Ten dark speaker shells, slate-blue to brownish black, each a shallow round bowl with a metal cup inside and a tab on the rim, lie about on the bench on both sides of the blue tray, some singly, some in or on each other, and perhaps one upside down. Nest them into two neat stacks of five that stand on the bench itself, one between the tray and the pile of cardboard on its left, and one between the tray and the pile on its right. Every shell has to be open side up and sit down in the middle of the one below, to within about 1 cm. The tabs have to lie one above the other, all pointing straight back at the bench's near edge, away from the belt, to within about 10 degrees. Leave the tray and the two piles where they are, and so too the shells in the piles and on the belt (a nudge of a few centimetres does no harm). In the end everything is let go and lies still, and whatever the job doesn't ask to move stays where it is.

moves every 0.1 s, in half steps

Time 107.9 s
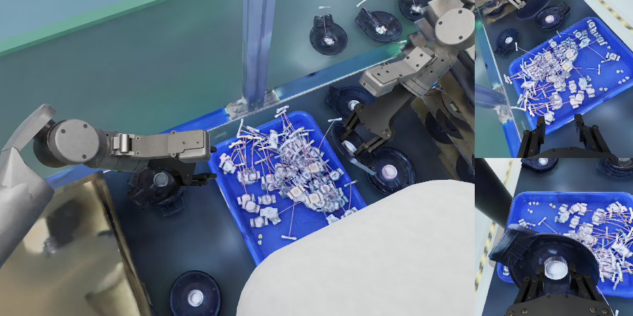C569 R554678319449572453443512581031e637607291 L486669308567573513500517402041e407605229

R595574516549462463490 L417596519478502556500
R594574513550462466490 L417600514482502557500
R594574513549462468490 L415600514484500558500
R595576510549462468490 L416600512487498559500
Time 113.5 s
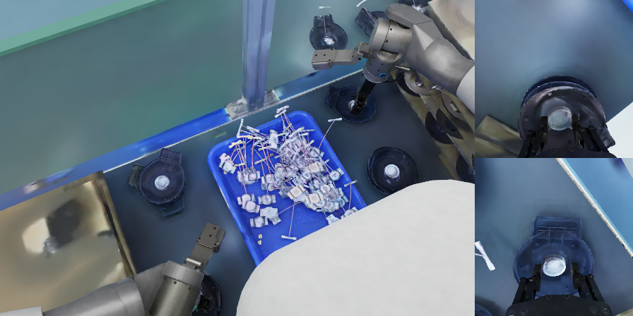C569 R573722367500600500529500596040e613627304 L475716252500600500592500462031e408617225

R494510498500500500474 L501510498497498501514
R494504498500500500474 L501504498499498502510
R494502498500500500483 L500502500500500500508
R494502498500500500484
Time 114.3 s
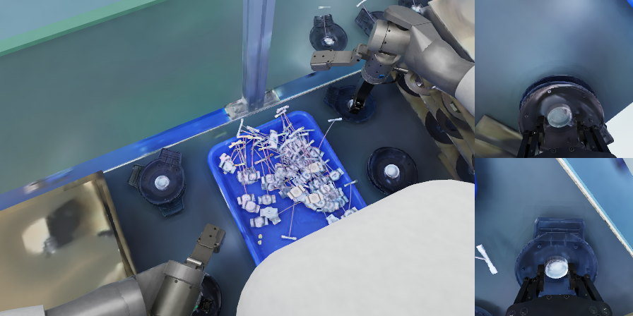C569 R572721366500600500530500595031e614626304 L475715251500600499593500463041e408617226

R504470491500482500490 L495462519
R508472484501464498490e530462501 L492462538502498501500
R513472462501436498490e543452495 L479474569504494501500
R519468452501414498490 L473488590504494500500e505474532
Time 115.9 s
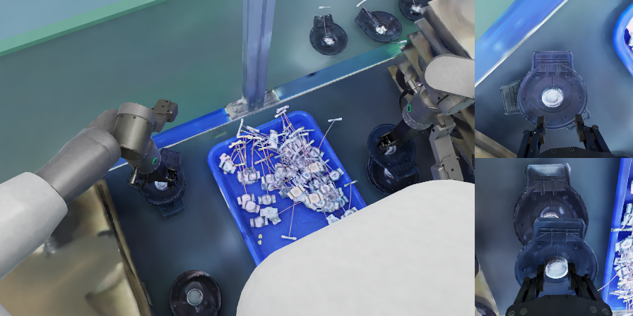C569 R583703328500600501409500458031e640600288 L455707313500600500598500479041e420607252

R506496479498474499490 L486496529
R505498493 L498498510
hold
hold
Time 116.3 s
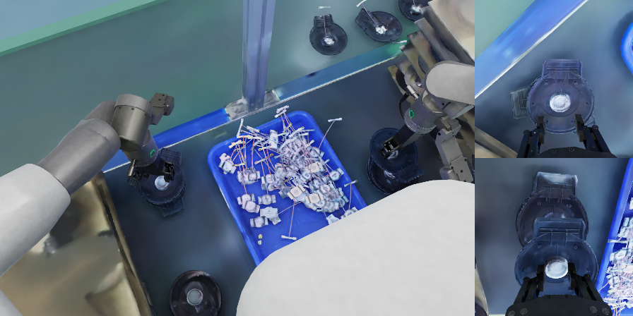C569 R584703327500600500412500452031e641600287 L454707315499600500598501479041e422608254

hold
R516522481501502498490 L504524501
R526546461501504498490 L507548505499500497500
R525550458 L508550501
R518542471 L504536500e514498514
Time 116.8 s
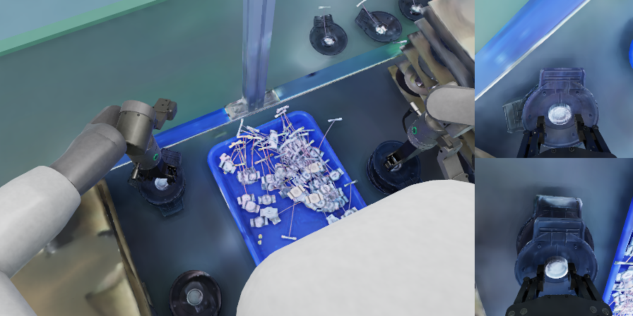C569 R587710321501600501412501453031e641599285 L455715316501600499598499479041e424611255

R507530488 L503522499e509484514
R502522494 L496514500
R498510499499500502514 L497506501500500500474
R498504499499500502510 L499502502500500500474
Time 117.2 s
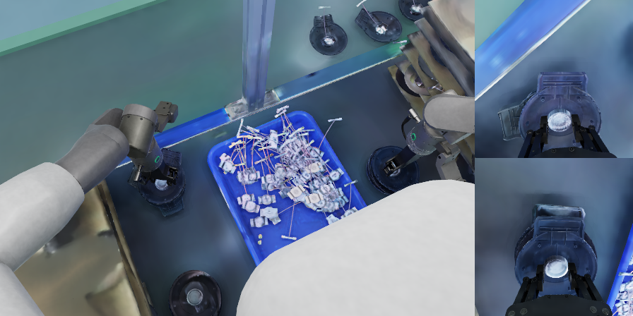C569 R588714320500600500412500453037e641600286 L455717316501600499598499479032e425609257

R500500500500502500507 L500502500500500500483
L500502500500500500484
L500500500500500500484
L500500500500500500484
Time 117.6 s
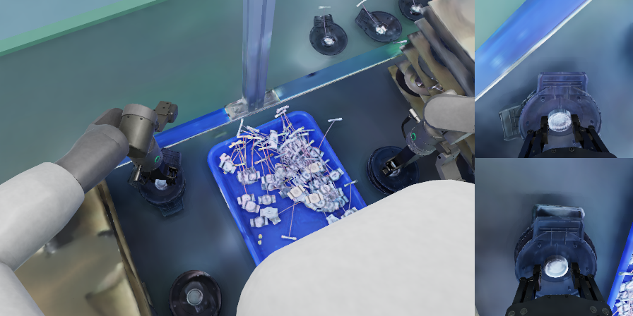C569 R588714320500600500411500454041e641600286 L455717316500600500598499479031e425609257

R500486500 L500488500
R500474500 L500474500
R493464491502518501500 L503464486502520501490e488456497
R487462480502536501500 L508460473503538499490e483444493
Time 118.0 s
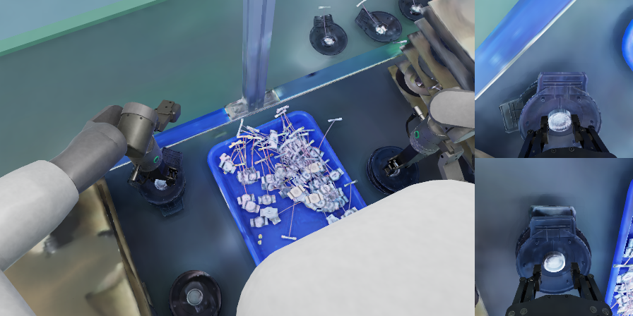C569 R587709318500600500407500463041e642598284 L456712314501600500595499470031e424604256

R471474459500566500500 L515470446500566500490
R461488446500590500500 L518480428500586500490
R451496433498594499500 L528486412498594499490
R447498432496594500500 L526486412498596499490
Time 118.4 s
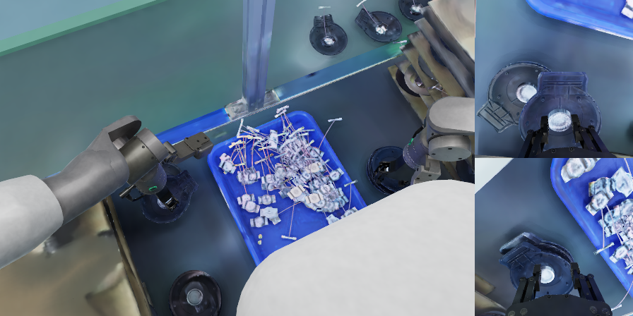C569 R579706309500600501404500527041e642598284 L460709300501600501561500420031e420594253

R431498436497594503500 L524484413498596499490
R427498441497596503500 L521484414499596502490
R410498445494596504500 L521484414499596502490e492460482
R398498453495594507500 L523486410497594501490e486476475
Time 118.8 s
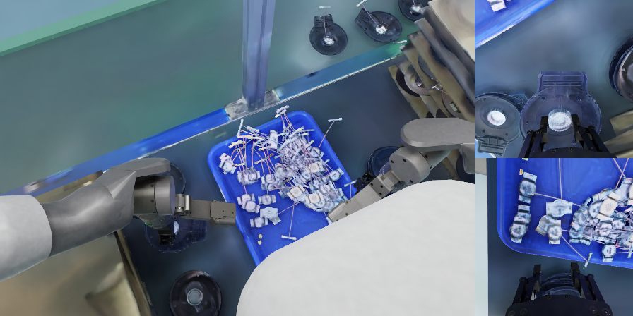C569 R564706298498600499446500584041e638606289 L464706284500600501494501400031e420582251

R377500464496592509500 L527488410499592497490
R381504474490586520500e447546546 L528486412499594497490
R416500480498552506500e410468602 L513490445497554501490e493492486
R401498500503564499500e389488607 L511492446497556501490e486502481
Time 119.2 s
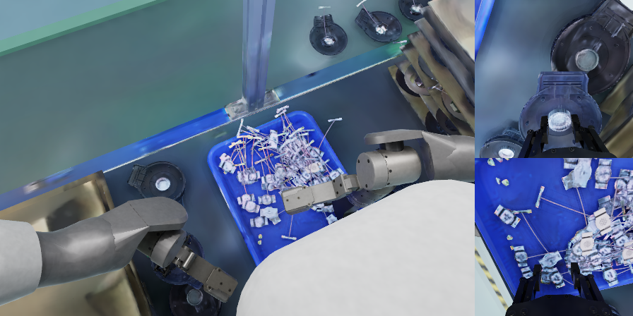C569 R545706292488599496484502599041e629616297 L468704270500600500442500419031e419578248

R366496512505584498500e355518610 L524490434501580498490
R339498522506594496500e324534609 L523490425498574499490
R318500529503604493500e293540605 L516492444498552499490e478516474
R307502542503602488500e270540598 L509496471498524499490
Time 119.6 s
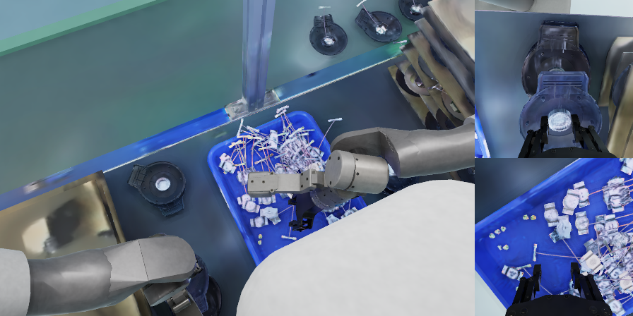C569 R523705293475597499511504599041e614620306 L471703259500600500412500452031e416579245

R303504551504600484500e254534583 L510498487499506497490
R304506560505586483500e251526563 L504498500e479528477
R309506560506568485500e266518537 Le473536470
R319504555508542497500e305508509 L507498498
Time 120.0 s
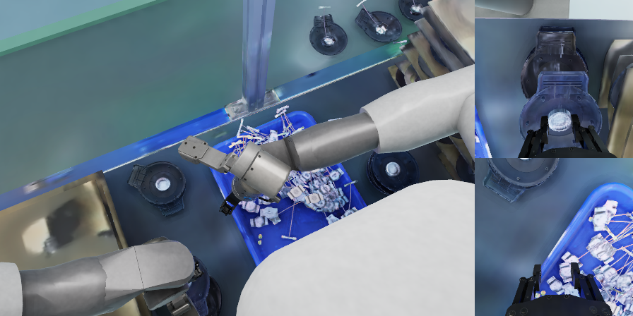C569 R489707303481598511553501585041e579625314 L472703258500600500412500453031e413584241

R343506550508520507500 L506498500
R367512555507512509500 Le480532475
R363510553507508509500 Le475544466
R392508543506504507500
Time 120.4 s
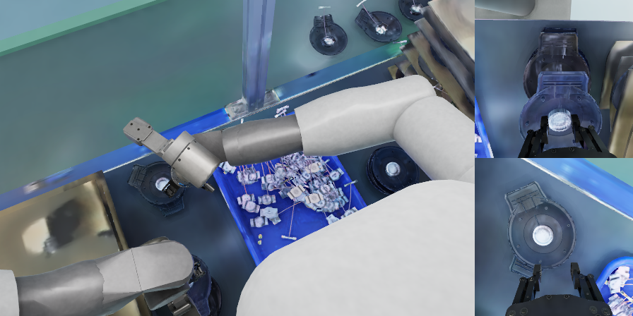C569 R462709314477596518560500580041e556626310 L472703258501600500412501453031e411587238

R418504532505502504500
R460502519 Le487528478
R486498503 Le487528478
hold
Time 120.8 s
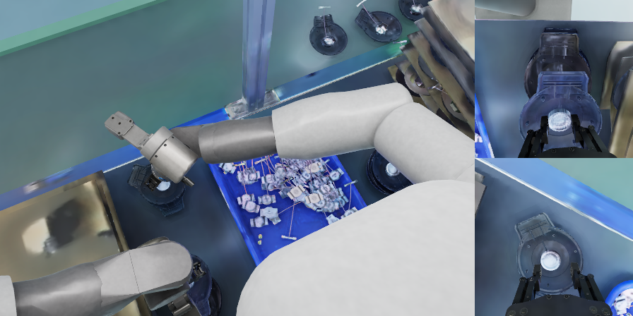C569 R455710317476595519561499579041e548625307 L472703258501600500412501453031e409590236

hold
hold
hold
hold
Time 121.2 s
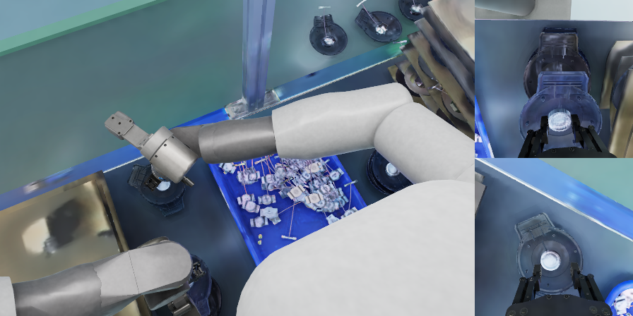C569 R455710317476595519561499579041e548625307 L472703258501600500412501453031e409590235

hold
hold
hold
R498504499 L501504496
R496508499 L503508493
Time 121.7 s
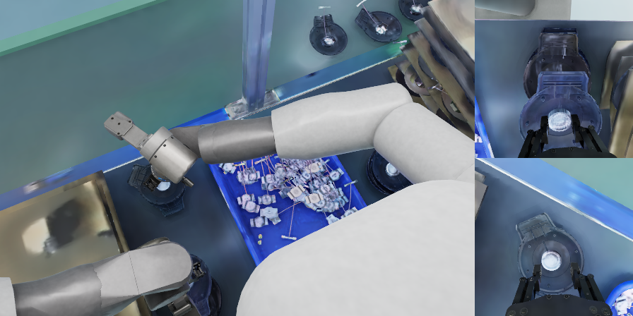C569 R454710317476595519561499580041e548625307 L472703258501600501411501454031e409591235

R496510499 L504512489e494532489
R499512497 L505512487e491540484
R499512497 L508512486
R499512497 L509510488498502499490
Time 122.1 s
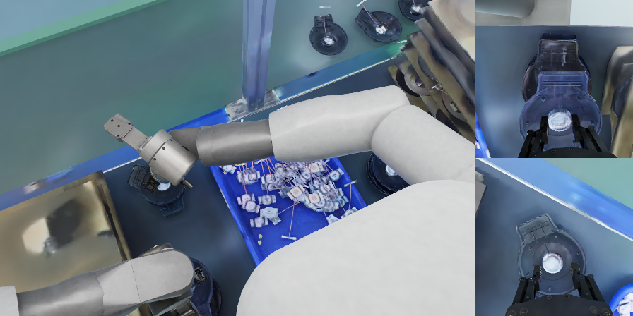C569 R454712316476595519560499580041e547626307 L473705256501600500411501454031e408596233

R499512497497500501500 L506510490
R499512497 L506512490e497528490
R500512500 L505514487e496532488
R499512497 L508512486
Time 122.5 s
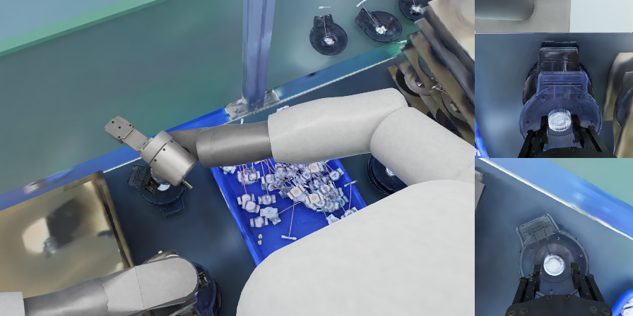C569 R453714316475595518560500580041e547627306 L474707254501600500411500455031e408600232

R499512497 L504510491
R499512497 L503510493
R500510500 L503514493
R500510500e503514493 L503516493e500524494
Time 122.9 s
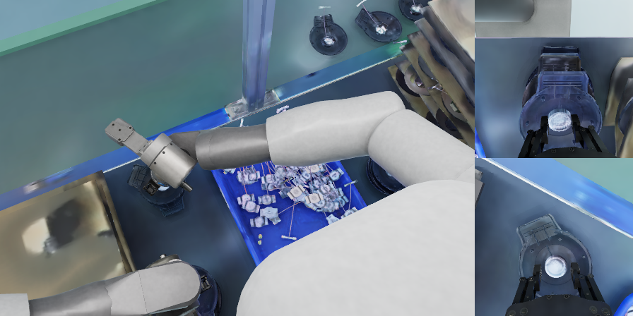C569 R453715316475595519560500580041e546627305 L475709253501600500411501455031e408602232

R502512501e503516493 L503516493e499526491
R501512496 L504514491
R501510498 L502512494
R500510500 L501514498
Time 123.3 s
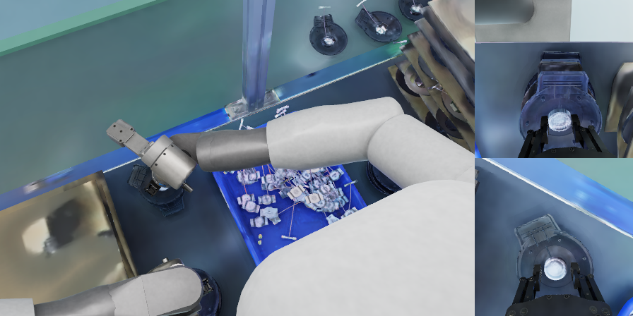C569 R453717316475595518560500580041e546629304 L475712252501600500411501455031e408605231

R500510500 L501516498
R500510500 L499510497
R501508498 L499504497e498512493
R501506498 Le499512491
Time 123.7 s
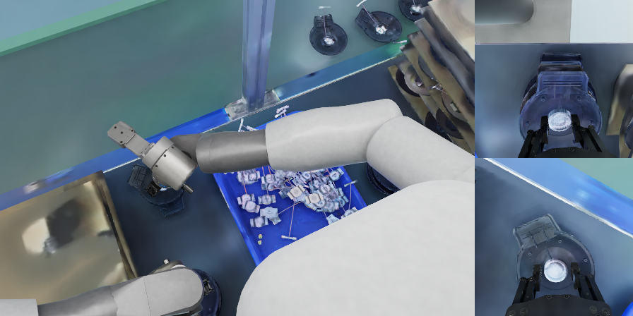C569 R453718316475595518560500580041e546630303 L475713252501600500411500455031e408607231

R500506500
R500506500
R502508501
R501506498
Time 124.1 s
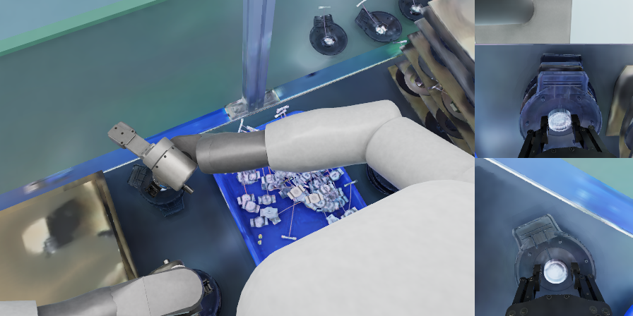C569 R453719316475595518560500580041e546630303 L475713252501600500411501454031e408607231

R501506498
R500506500
R502508501
R502508501e503512493
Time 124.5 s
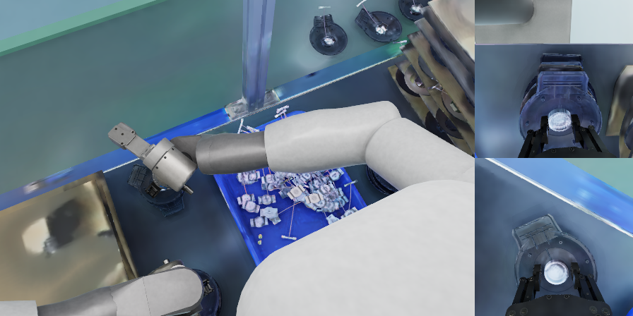C569 R453720316475595518560500580041e545630303 L475713252501600500411501454031e408607231

R500500500
R500500500
hold
hold
hold
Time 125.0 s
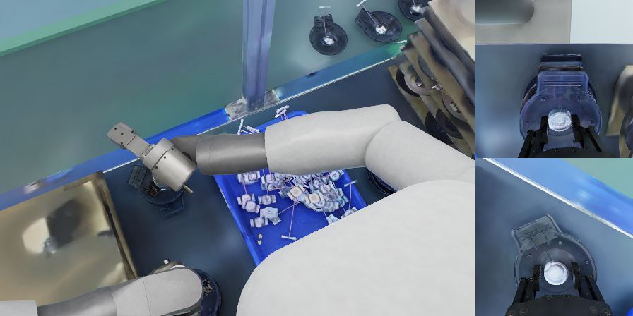C569 R453720316475595519560500580041e546631302 L475713252501600500411500454031e408607231

R500502500500498500474 L500500500500500500514
R500502500500498500474 L500500500500500500510
R500500500500500500483 L500500500500500500508
R500500500500500500486
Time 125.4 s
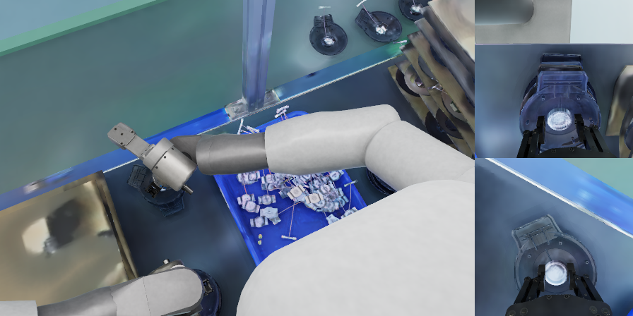C569 R453720316475595518560500580029e546631302 L475713252501600500411500454040e408607231

R500500500500500500486
R500500500500500500486
R503486499 L500488500
R503472497 L500474500
R525456503502488501490 L502480501
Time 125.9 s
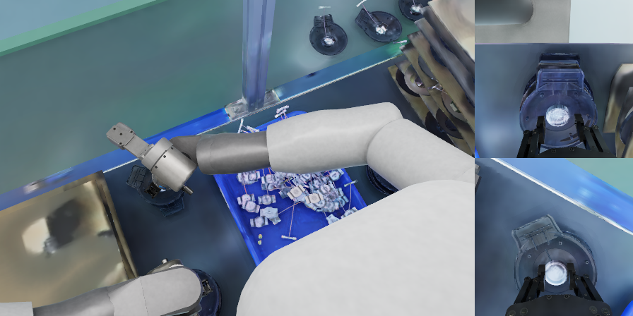C569 R454717314475595518558500581029e549630304 L475711252500600500411500454040e407606230

R546446509502478501490 L503492503
R586444517502462501490
R610444516500448500490
R631460522503442499490
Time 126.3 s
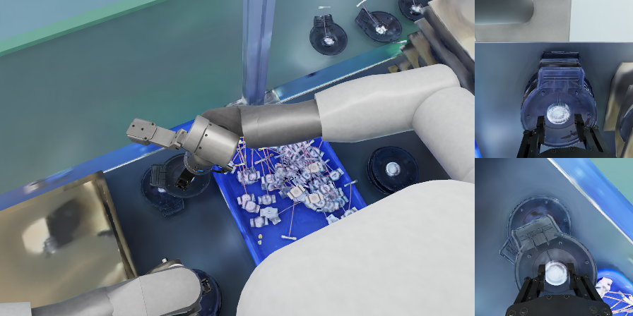C569 R471707316470595509531500595029e567622315 L475711252500600500411500454040e407606230

R635468519502440501490
R640482515501440498490
R643488520501440498490
R643492520501438498490
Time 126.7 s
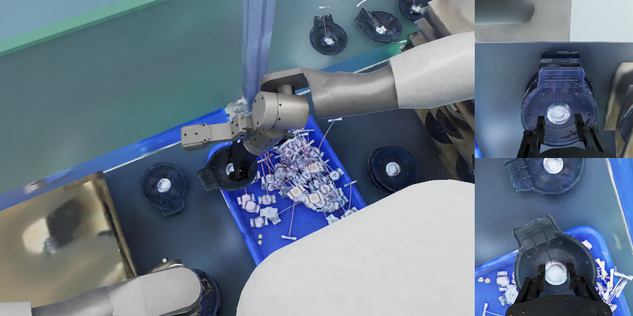C569 R497703318468595495485501599029e590606320 L475711252500600500411500454040e407606230

R645492521503440497490
R643492520503440497490 L493486523
R642492517501440498490 L484472545500496500500
R641492519501440498490e582472468 L468480593504492501500
